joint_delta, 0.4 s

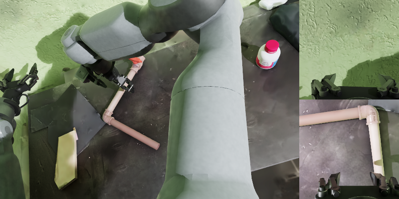R joints 26 68 -88 76 8 -19 -65, 521 -89 106, 4 -10 -99, 79 62 -3, 63. L joints 54 -79 -31 -98 -5 30 9, 653 224 254, 96 -13 -25, -14 -99 0, 89. Camera 71 -239 854, 44 9 -89, -25 -94 -22

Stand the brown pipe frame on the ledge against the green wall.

R480557493434479539511499
